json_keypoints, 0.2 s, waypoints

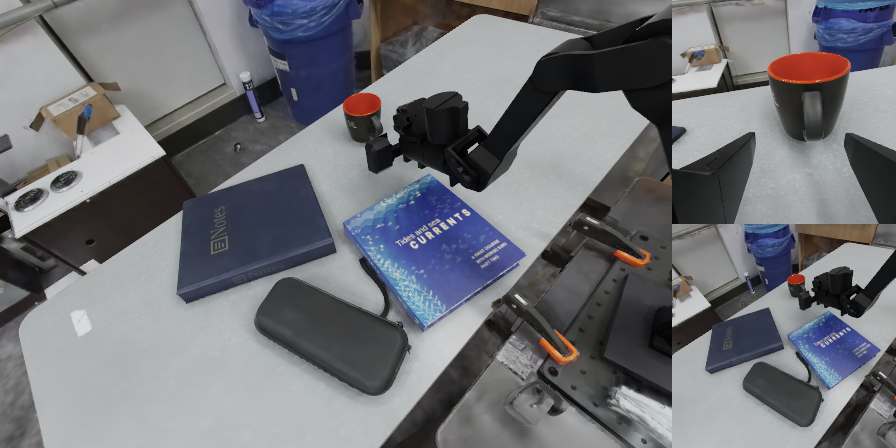R 529 -147 73, 91 -30 -27, -34 -94 -10, 60. Camera 228 323 516, 45 -40 -80, -79 -60 -14
{"arm": {"points": [419.6, -110.5, 104.8, 542.8, -109.7, 76.3, 515.8, -184.2, 68.7]}}

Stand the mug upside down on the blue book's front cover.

{"arm": {"points": [422.3, -113.1, 99.3, 544.6, -116.0, 70.1, 518.5, -186.3, 64.6]}}
